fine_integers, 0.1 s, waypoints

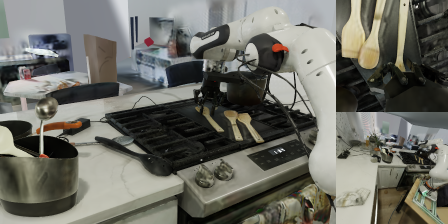R 430 -601 44, 8 13 -99, 86 49 13, 44. Camera 211 624 459, 29 -90 -32, -95 -31 0
43039,-60117,4378,15596,27125,2412,4408

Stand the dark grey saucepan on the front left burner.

43236,-59578,6796,15611,27106,2404,4381
